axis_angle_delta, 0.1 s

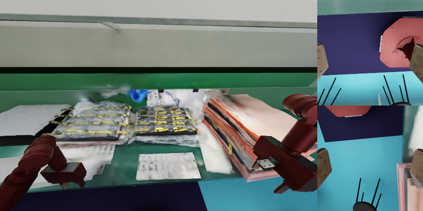R 350 -422 282, -19 3 -98, 98 -6 -20, 74. L 364 415 114, -19 -2 -98, 1 -100 2, 74. Base. Head 0 36. Camera 224 -1 699, 82 -1 -57, 0 -100 1

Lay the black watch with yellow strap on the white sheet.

right position: 0.0 0.0 0.0; rotation: -0.86 0.49 0.11 0.1
left position: 0.0 0.0 0.0
base: 0.9 0.5 0.8
